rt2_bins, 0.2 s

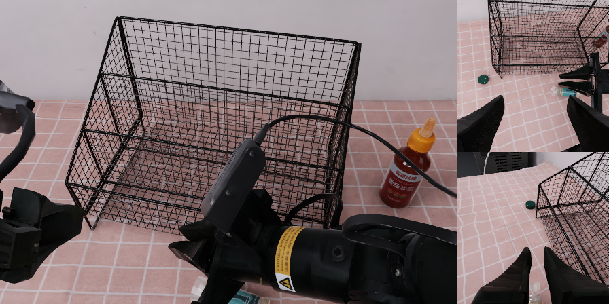R 244 65 136, 41 76 -51, 90 -44 7, 16. L 197 176 262, 60 -28 -75, -31 -95 10, 74. Camera 26 12 510, 69 1 -73, 0 -100 -2

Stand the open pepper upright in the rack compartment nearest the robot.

0 124 124 122 103 133 125 182 119 141 134 125 124 135 63
